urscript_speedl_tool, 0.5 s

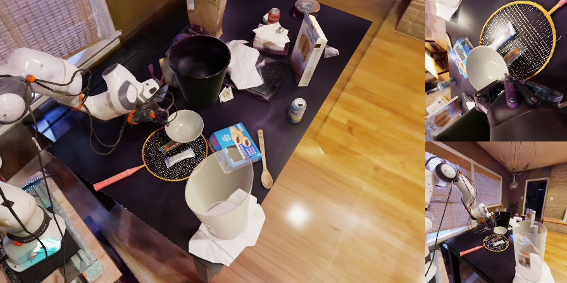R -200 1050 750, 47 88 -5, -87 47 17, 4. Camera 1174, 0 85 53, 100 0 0

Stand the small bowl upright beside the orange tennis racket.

speedl(in_tool([0.031, 0.099, -0.048, -0.01, 0.18, 0.33]), a=5)
rq_move(254)
